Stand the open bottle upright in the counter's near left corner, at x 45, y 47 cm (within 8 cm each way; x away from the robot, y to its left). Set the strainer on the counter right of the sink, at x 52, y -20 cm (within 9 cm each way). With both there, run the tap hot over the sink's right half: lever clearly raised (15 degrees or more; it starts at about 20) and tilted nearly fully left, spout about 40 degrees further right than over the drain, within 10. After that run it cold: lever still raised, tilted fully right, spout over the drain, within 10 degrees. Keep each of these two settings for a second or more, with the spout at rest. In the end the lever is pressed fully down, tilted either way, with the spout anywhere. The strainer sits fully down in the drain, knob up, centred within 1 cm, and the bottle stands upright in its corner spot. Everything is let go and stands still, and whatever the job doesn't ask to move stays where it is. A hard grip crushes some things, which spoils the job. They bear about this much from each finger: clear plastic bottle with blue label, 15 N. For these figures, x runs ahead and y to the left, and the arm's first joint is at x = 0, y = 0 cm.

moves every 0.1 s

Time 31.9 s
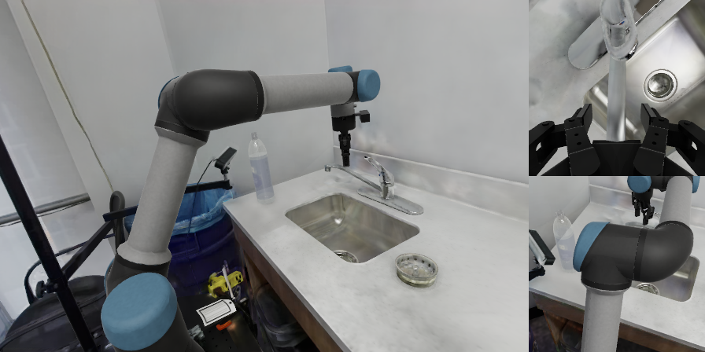C520 R557578466500600500473500404055

R496510501
R497511500500500500500
R498514499500498500500
R499517497500497500500
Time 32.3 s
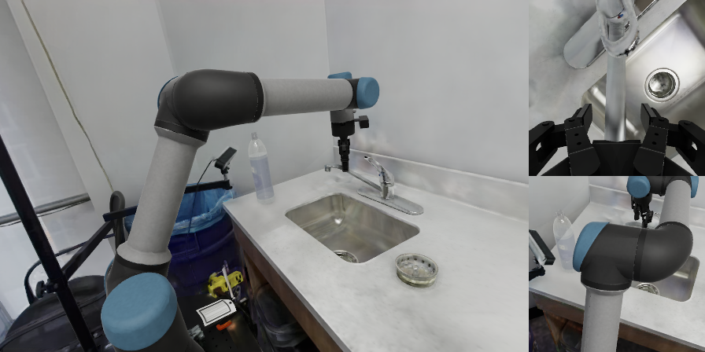C520 R556583466500600500473500404055

R499515497
R498511492500493500500
R497507488500490500500
R497504484500486500500
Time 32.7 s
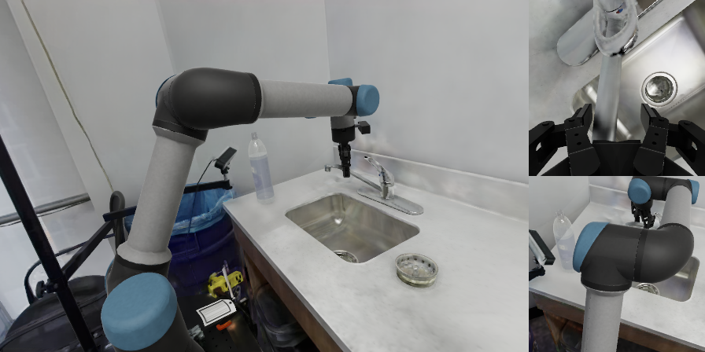C520 R556587463500600500483500402055

R498503489500491500500
R499501488500490500500
R500500486500489500500
R500500482500486500500
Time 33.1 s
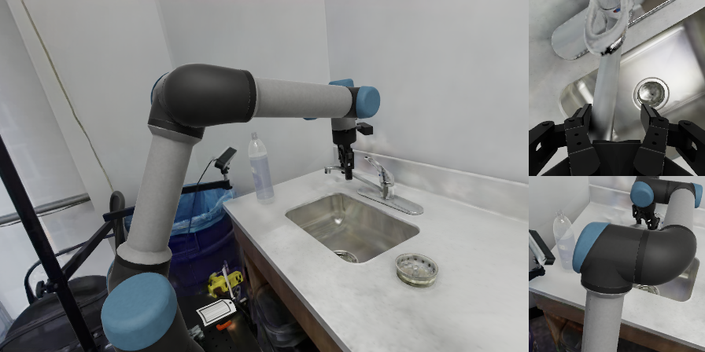C520 R555587458500600500497500400055

R500500488500491500500
R500500488500491500500
R501500487500490500500
R502500483500486500500
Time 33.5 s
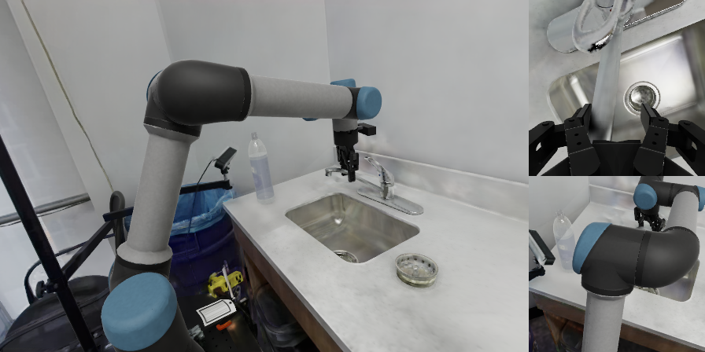C520 R555587455500600500508500400055

R502500488500491500500
R502500488500491500500
R503500487500490500500
R504500483500486500500
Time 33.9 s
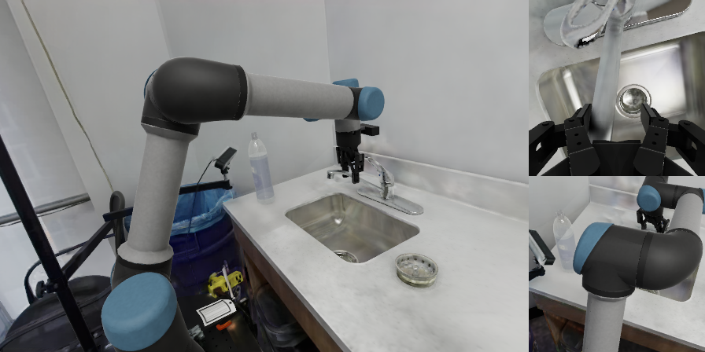C520 R556587450500600500521500402055

R503500488500491500500
R504500488500491499500
R505500487500490499500
R506500483500486500500
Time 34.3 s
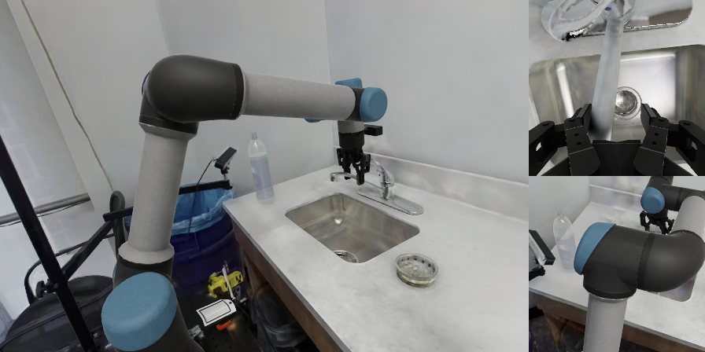C520 R557587445500600500537500407055

R504500488500491500500
R505500489500491500500
R506500488500490500500
R509500484500486500500
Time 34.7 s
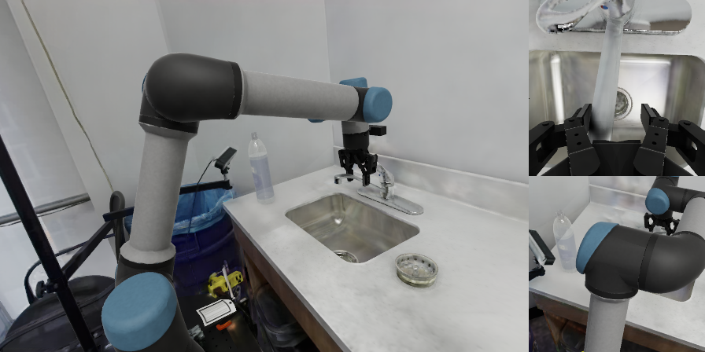C520 R559587441500600500549500413055

R506500489500490500500
R506500489500491500500
R507500489500490500500
R510500485500486500500
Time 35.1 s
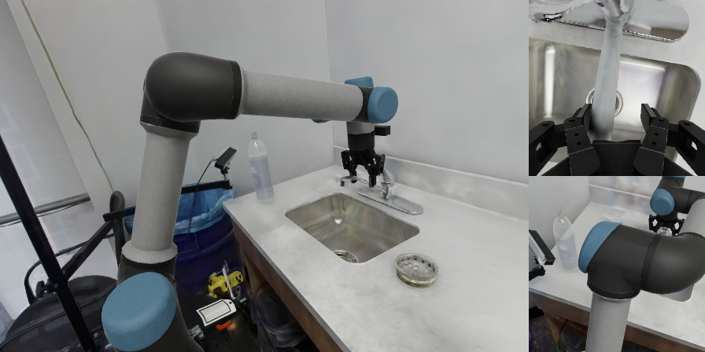C520 R562587437500600500560500420055

R507500490500490500500
R508500491500491500500
R509500490500490500500
R512500487500487500500
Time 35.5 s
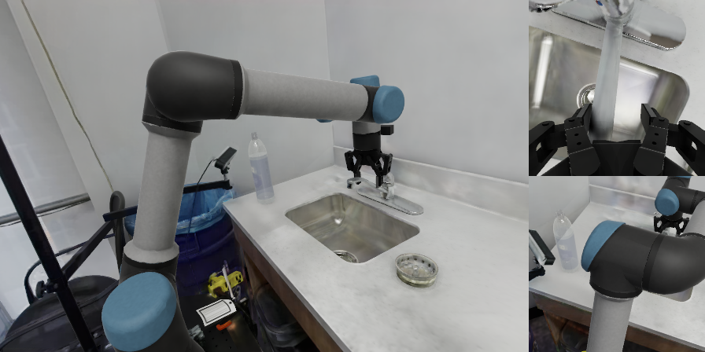C520 R565587433500600500571500429055

R508501491500491500500
R509502492500491500500
R510502493500491500500
R512502491500489501500
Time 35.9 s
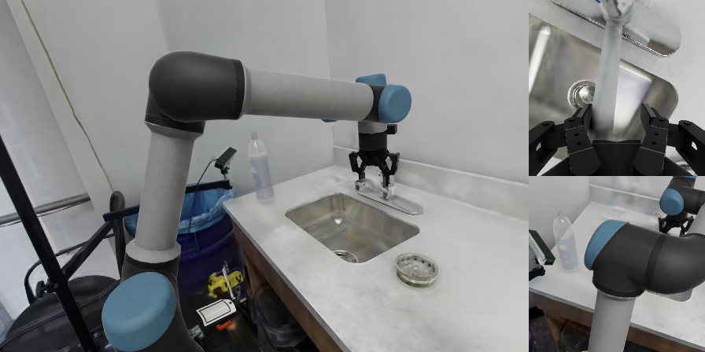C520 R568586431500600501579500439055

R510502492499490501500
R510503493499491501500
R510503494500492500500
R509503495500493500500
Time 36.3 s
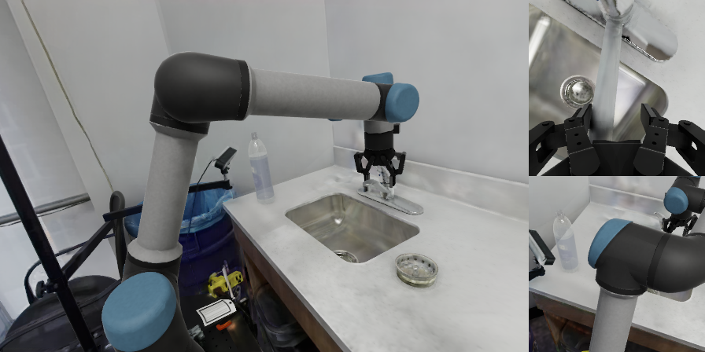C520 R571586428500600500586500448055

R508503495500493500500
R507503496500494500500
R508503495500494501500
R506503496500496501500
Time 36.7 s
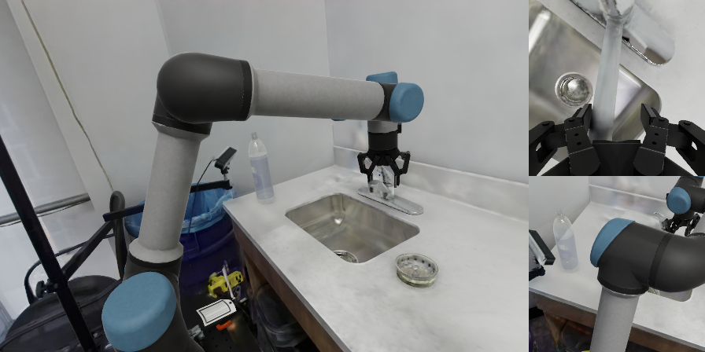C520 R573586427500600500589500455055

R506503497499496501500
R505503498500497500500
R506503498500496500500
R505503498500497500500
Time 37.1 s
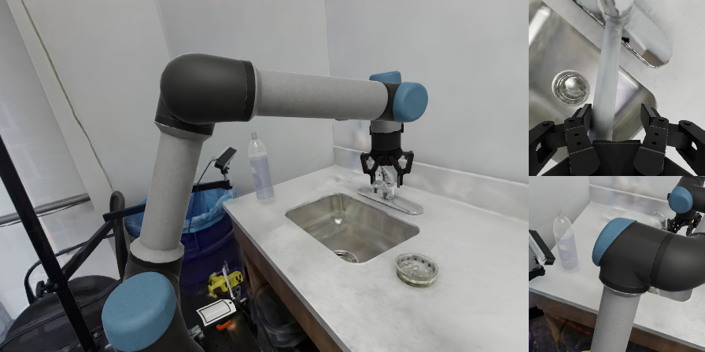C520 R575586426500600500591500459055

R504503498500497500500
R504503498500497500500
R504503498
R504502498499498501500
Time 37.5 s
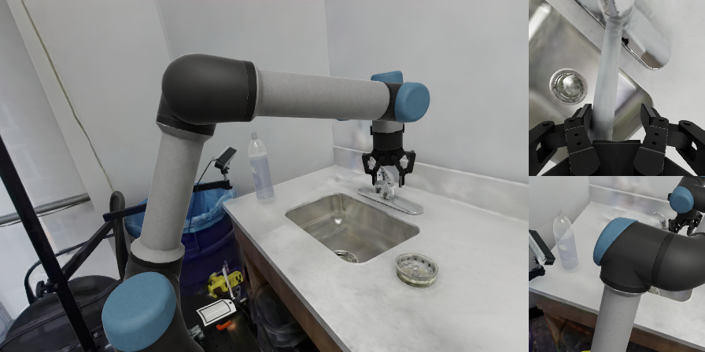C520 R576586426500600500593500463055

R504503498499498501500
R504503498
R504503498500498500500
R504503498500498500500
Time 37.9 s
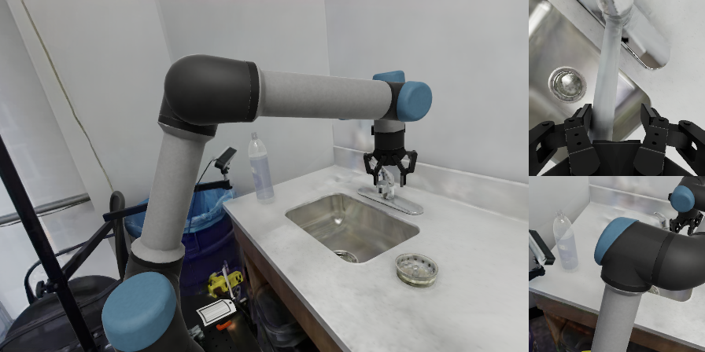C520 R577586426500600500594500465055

R504503498500497500500
R504503498
R505503498500498500500
R505503498500498500500
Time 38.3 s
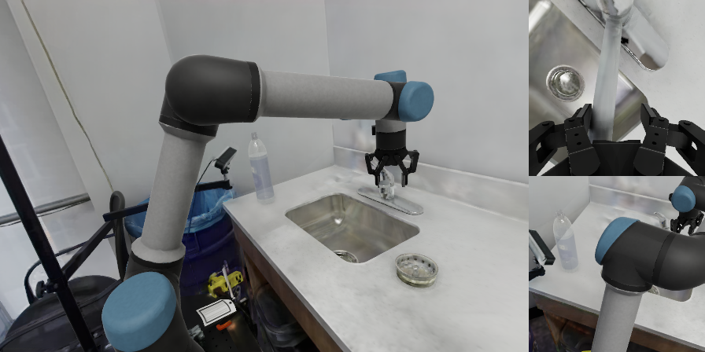C520 R578586425500600500595500467055

R503503499
R502503499
R502503499
R502503499
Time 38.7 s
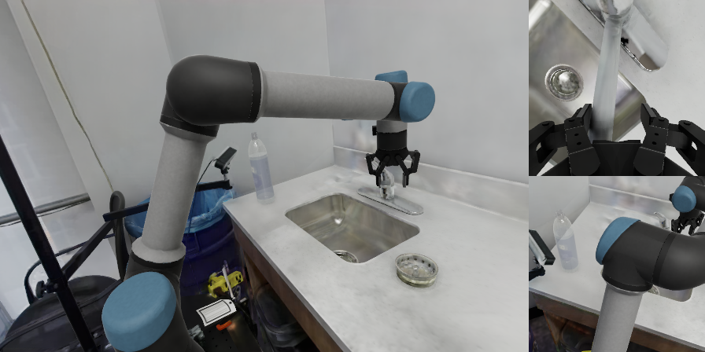C520 R578587425500600500595500469055

R501502500
hold
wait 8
R494500502500505500500
R489500504500510500500
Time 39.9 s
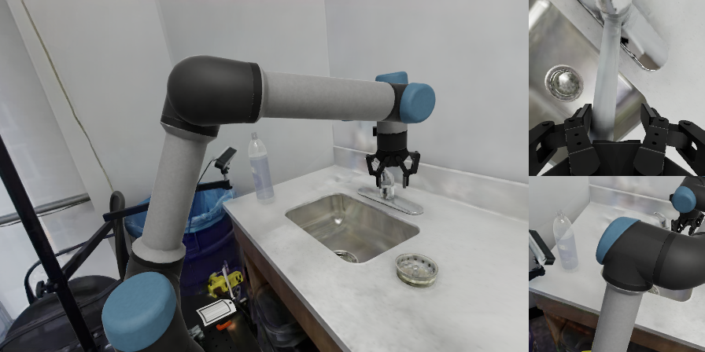C520 R578587425500600500594500466055

R484499506500514500500
R484498508500514500500
R484498508500514500500
R484498509500514500500
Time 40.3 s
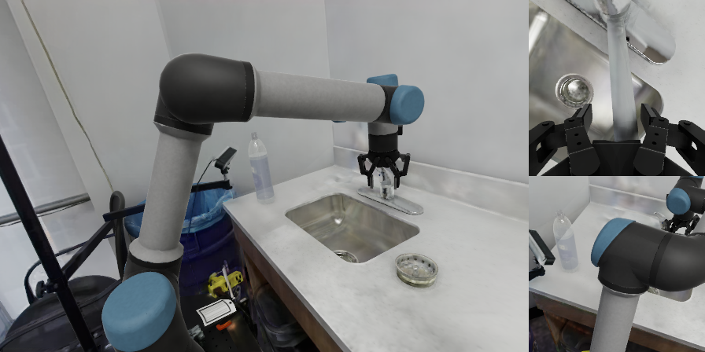C520 R572588428500600500586500449055

R485497509500514500500
R485497510500514500500
R485497510500513500500
R484497511500513500500
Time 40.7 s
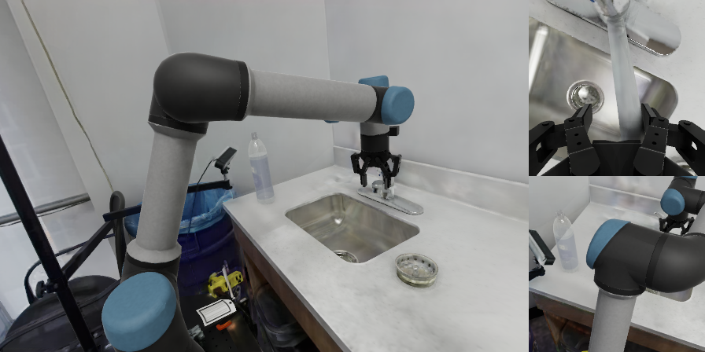C520 R568588431499600500576500435055

R485497512500513499500
R486497512500514499500
R486497513500514499500
R487497513500514500500
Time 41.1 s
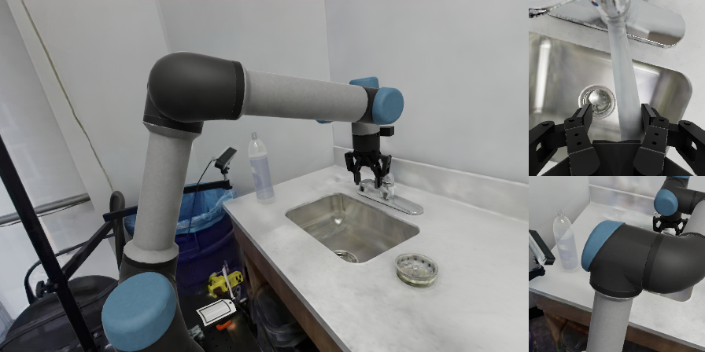C520 R564588435500600500564500423055

R487497514500514500500
R488497514501514500500
R489498515501514500500
R489498515500513500500
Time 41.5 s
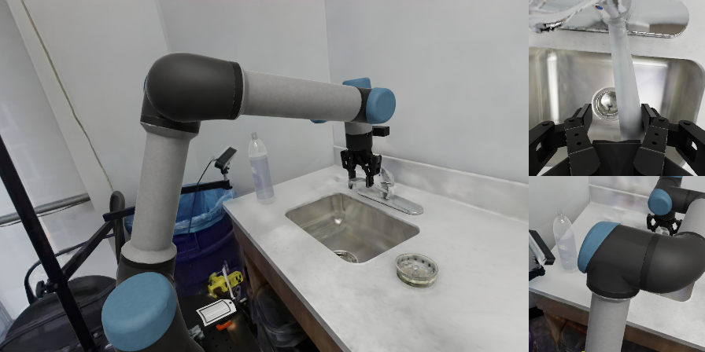C520 R560587440500600500549500413055

R490498516500513500500
R491498516500513500500
R492499516500514500500
R494499510500509500500
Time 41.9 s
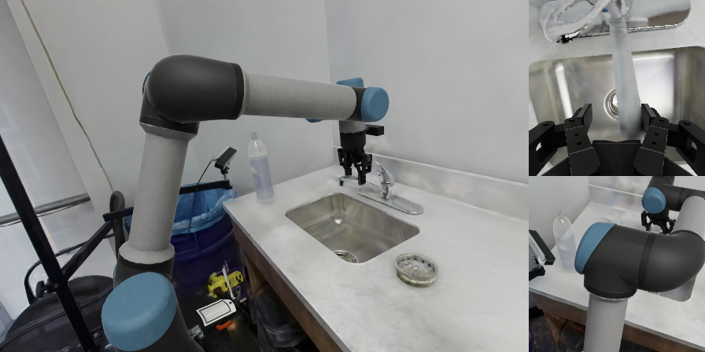C520 R558587445500600500534500406055

R496500505500504500500
R499488497500495500500
R501475494500490500500
R508460504500491500500
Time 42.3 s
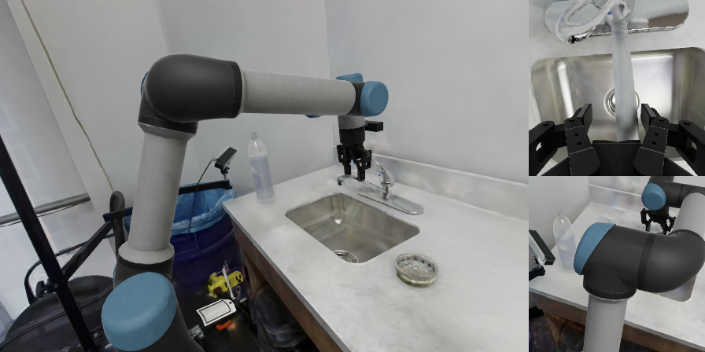C520 R558582445500600500539500408055

R514453517500496500500
R516466522
R512485516
R510499511
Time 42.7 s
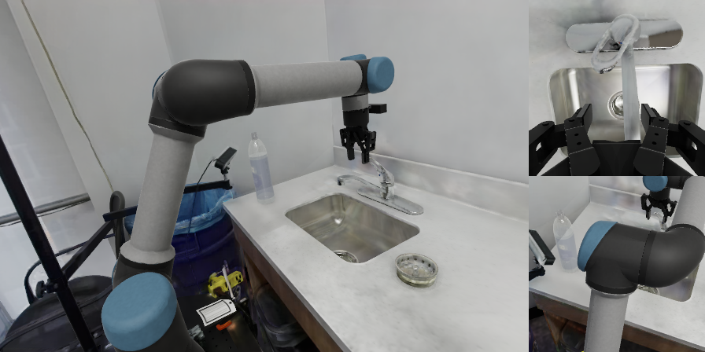C520 R563572451500600500540500408055

R510498511
R510498512
R510502511
R510506510
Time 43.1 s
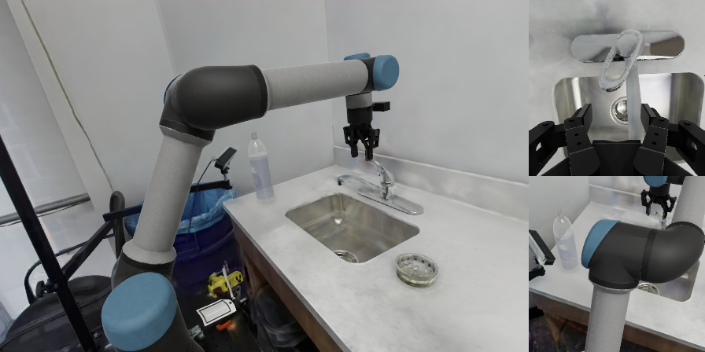C520 R568572455500600500540500408055

R510508509
R510508509
R510508509
R507507507
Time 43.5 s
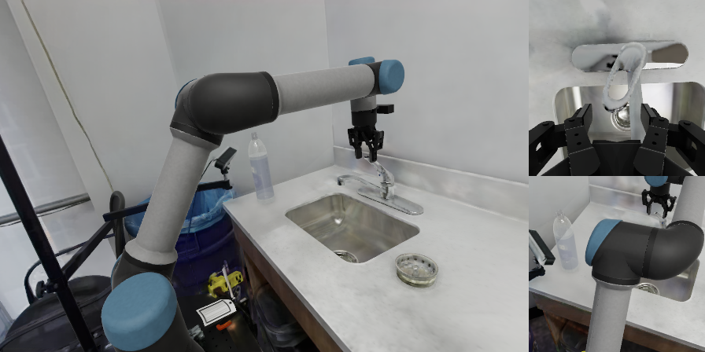C520 R571574458500600500540500408055

R507506501
R508506494
R509505492
R507503489
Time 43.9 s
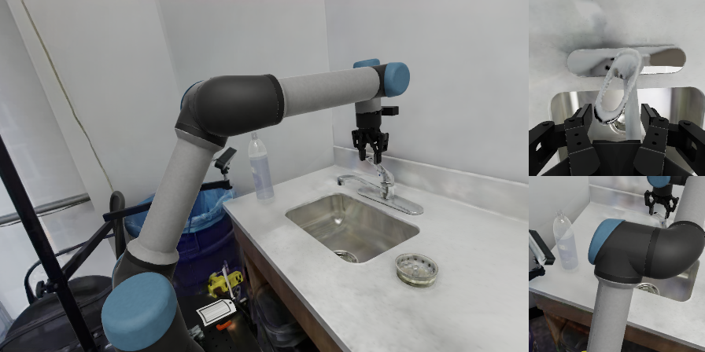C520 R575577457500600500540500408055

R505501487
R504499484
R504498485
R504498484
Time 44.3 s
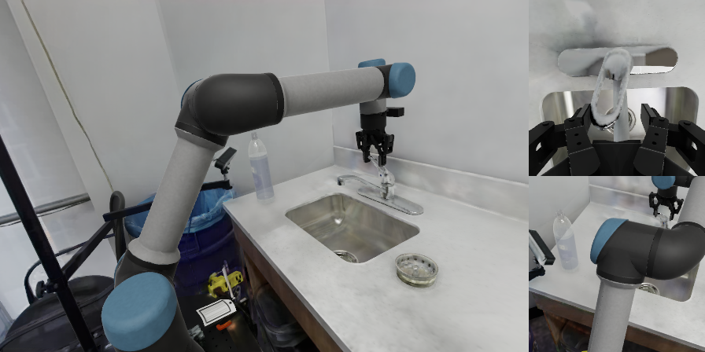C520 R577577452500600500540500408055

R505498484
R504497486
R504497487
R503498487
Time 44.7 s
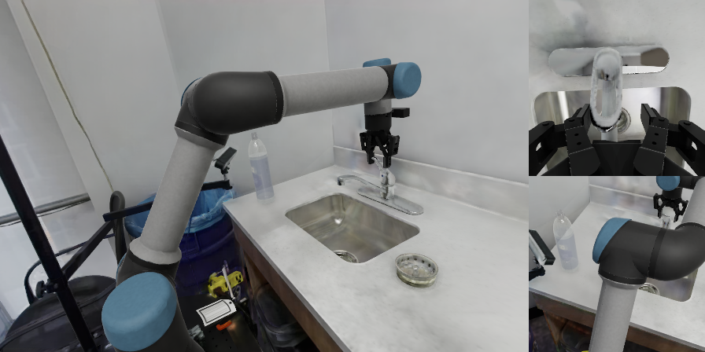C520 R578578448500600500540500408055

R503499487
R503499489
R503498491
R502498492
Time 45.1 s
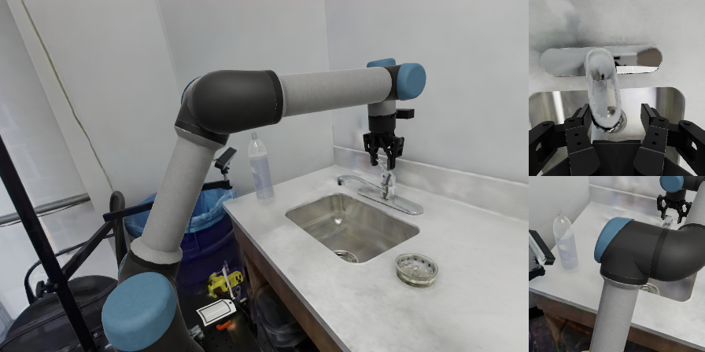C520 R580578445500600500540500408055

R501498493
R501498493
R502497493
R502497492
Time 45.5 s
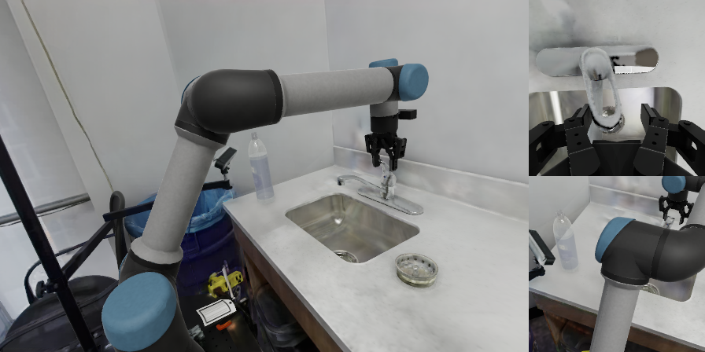C520 R581579443500600500540500408055

R501497494
R500497495
R500490501
R499484506
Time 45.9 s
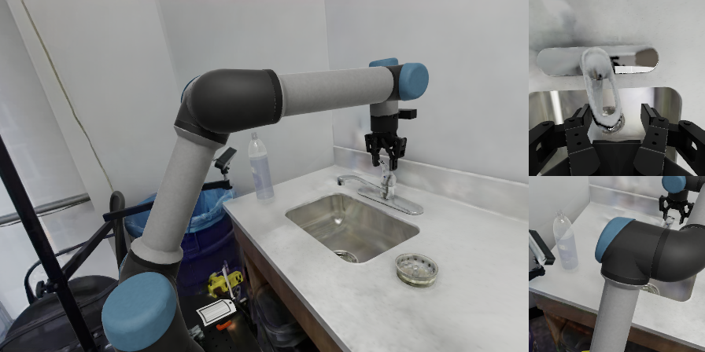C520 R580577443500600500540500409055

R503471509
R507465509
R506473505
R502489502
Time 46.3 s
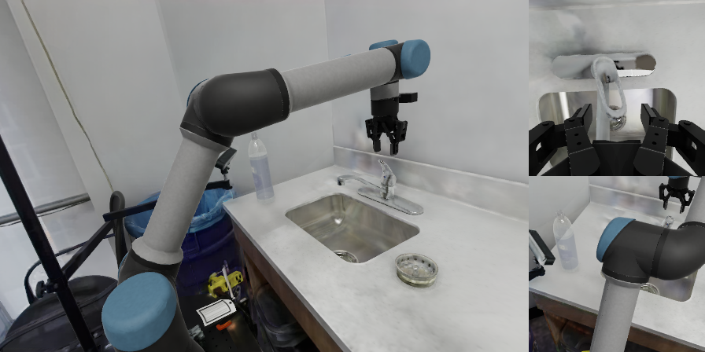C520 R583567446500600500540500408055

hold
hold
hold
R504499503500500500460
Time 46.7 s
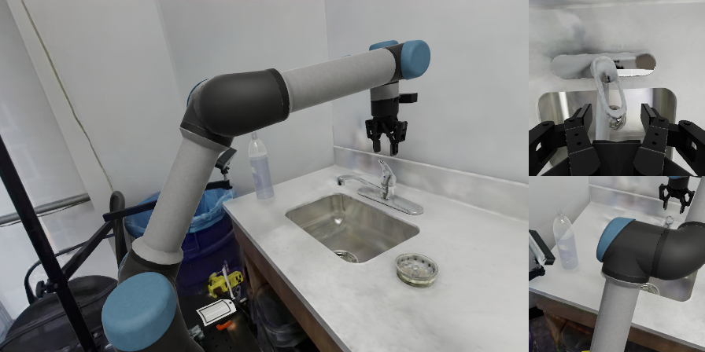C520 R583567446500600500540500408055

R509499506500500500460
R513499509500500500460
R510500508500500500460
R504506504500500500473
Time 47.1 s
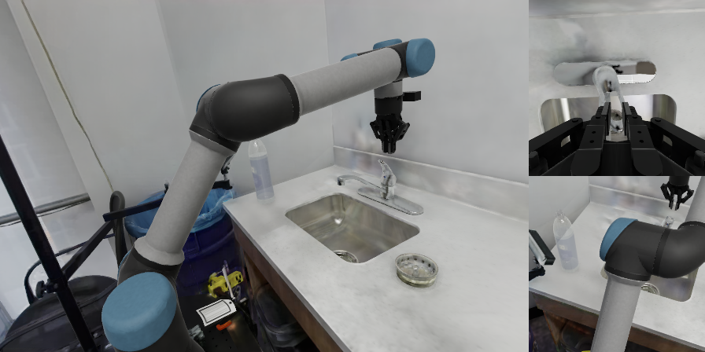C520 R587567449500600500540500408009

R499512501500500501485
R494514499
R492511498
R493507498
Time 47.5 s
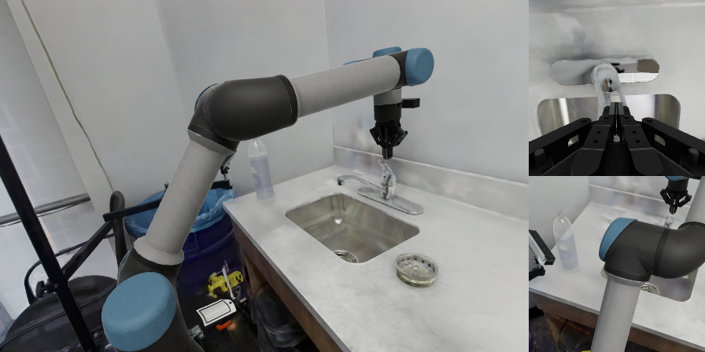C520 R585572448499600500540500408001

R492503497
R490501497
R489501497
R490501498
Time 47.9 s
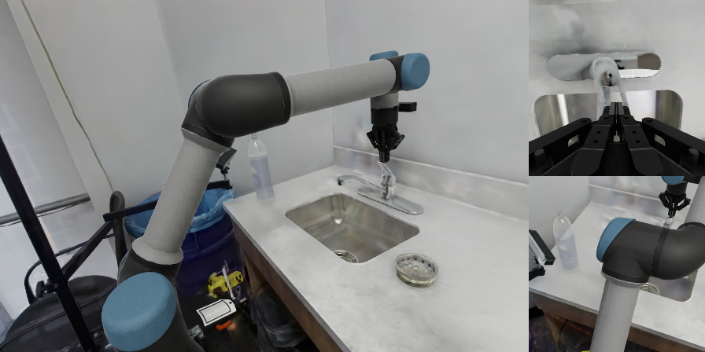C520 R582574447499600500540500408001

R491501498
R491501497
R492501498
R493501498
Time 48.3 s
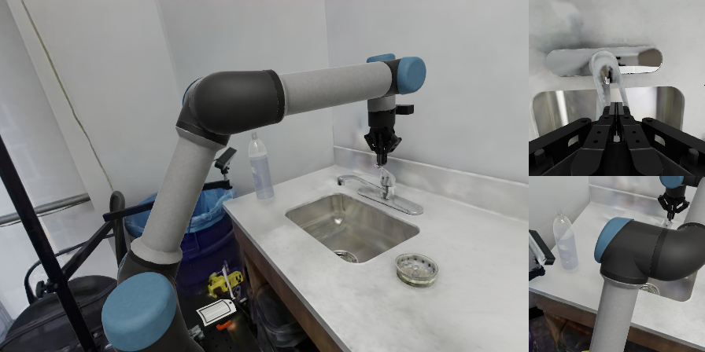C520 R580575446499600500540500408001

R493501499
R494500499
R494500499
R494500499
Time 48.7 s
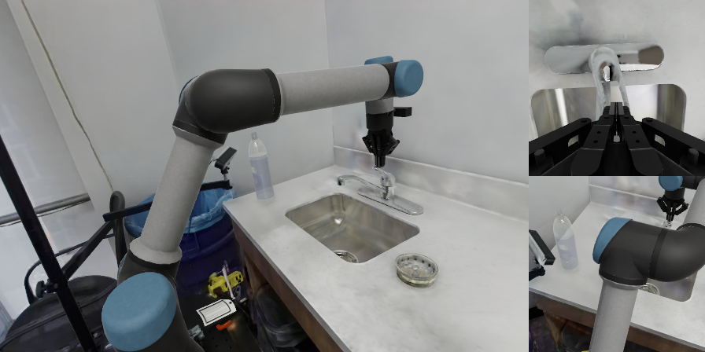C520 R578577445499600500540500408001

R495500499
R496499499
R496498500
R496499499
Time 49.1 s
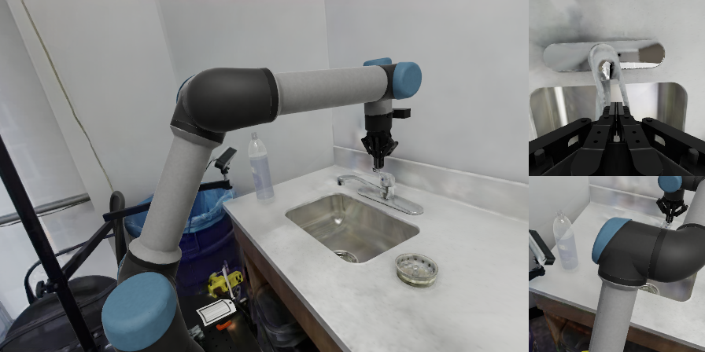C520 R577577445499600500540500408001

R496499500
R496499499
R497499499
R497499499
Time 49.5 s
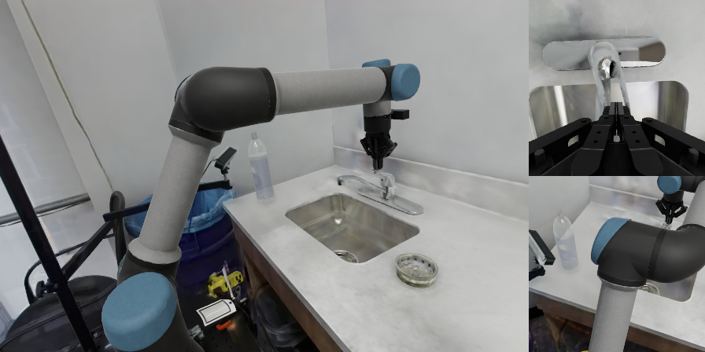C520 R576578445499600500540500408001

R497499500
R497499499
R496499499
R496499499
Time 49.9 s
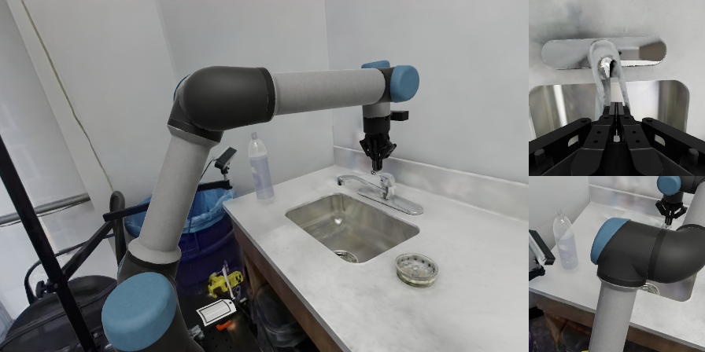C520 R575579445499600500540500408001

R497498499
R496499499
R496499499
R496499499
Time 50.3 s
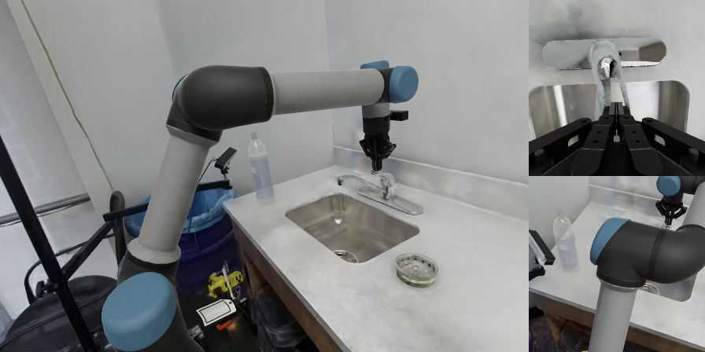C520 R575579445500600500540500408001

R496499499
R496499499
R496499499
R496499499
R496499499
R496499499
R496499499
R500497500
R504494501
R503483501
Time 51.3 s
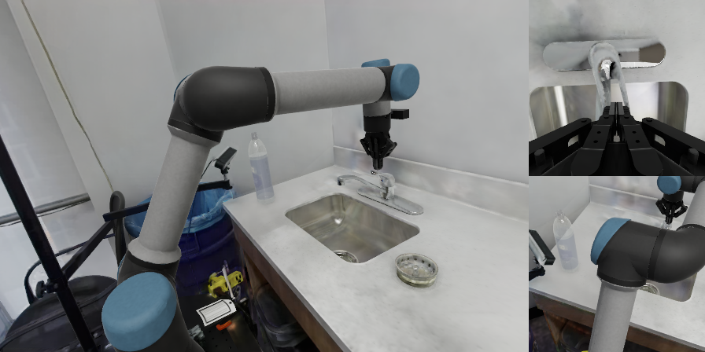C520 R576578445500600500540500408001

R500475500
R493481495
R490492491
R487500488
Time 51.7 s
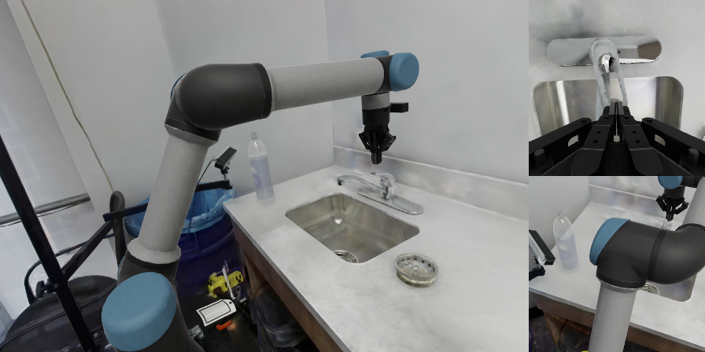C520 R574573443499600500540500408001

R488499488
R487499488
R489499489
R489502491
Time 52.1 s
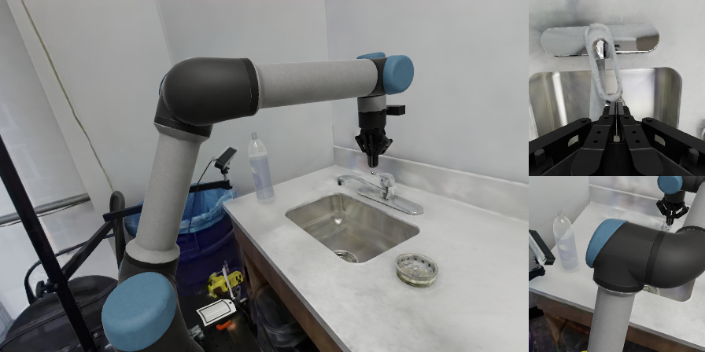C520 R570574439499600500540500408001

R490505492
R489508492
R489508492
R489508492
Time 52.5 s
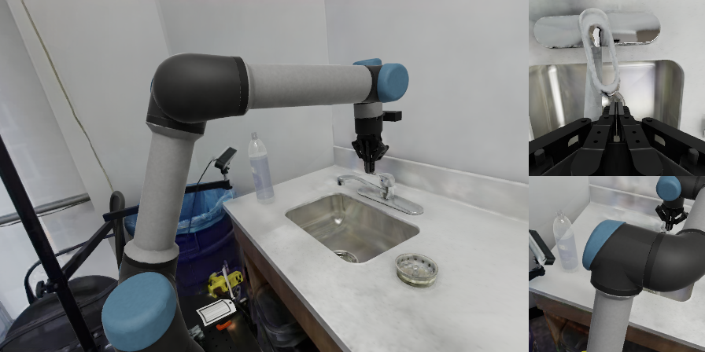C520 R566577437499600500540500408001

R489507492
R492509495
R494511499
R495513502
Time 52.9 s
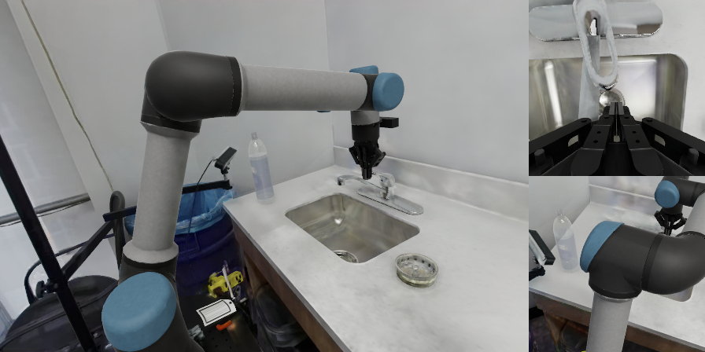C520 R564581435499600500540500408001

R494514502
R496510501
R494505506500502499499
R492501511500503499499
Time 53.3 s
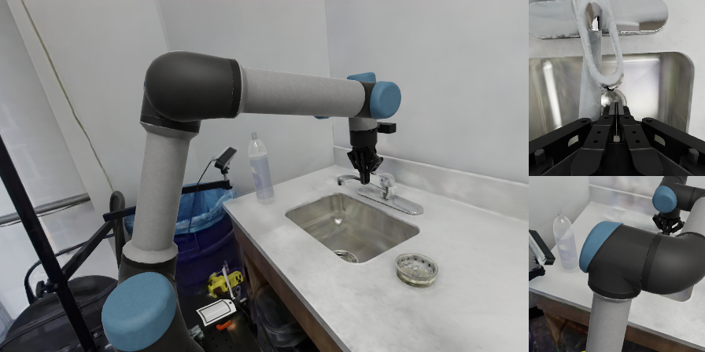C520 R562585437500600500539500408001

R490502514500505500499
R490501514500505500499
R493501509500503500499
R493501511500503500499
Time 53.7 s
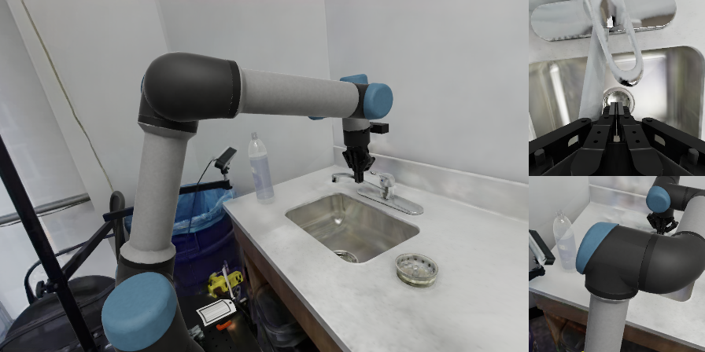C520 R560585441501600500534500406001

R494501512500503501499
R492501516500505501499
R492501516500505501499
R494501511500503500499
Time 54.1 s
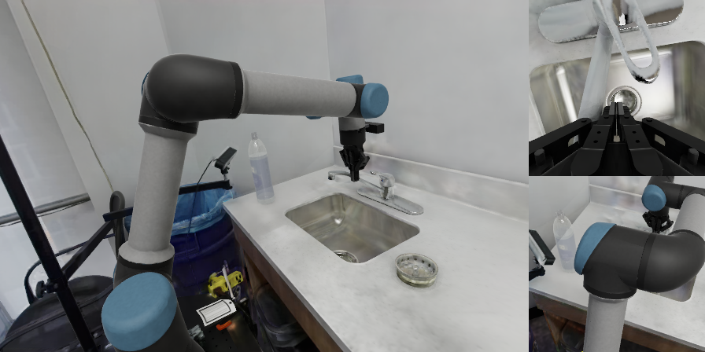C520 R557585446500600500529500404001

R495501512500503500499
R496501513500503500499
R495501517500505501499
R495501517500505501499
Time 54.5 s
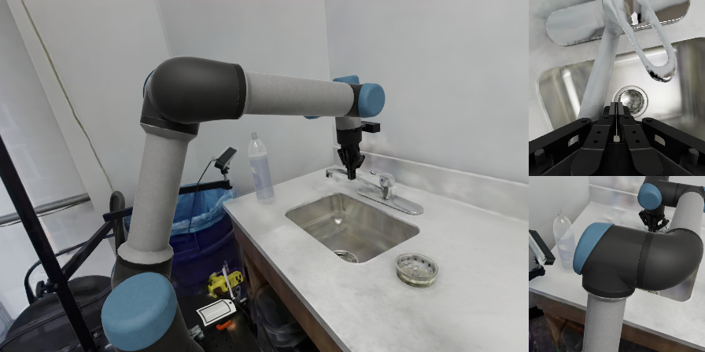C520 R556585450500600500524500403001

R496501512500503500499
R496501512500503500499
R497501513500503500499
R497501518500505501499
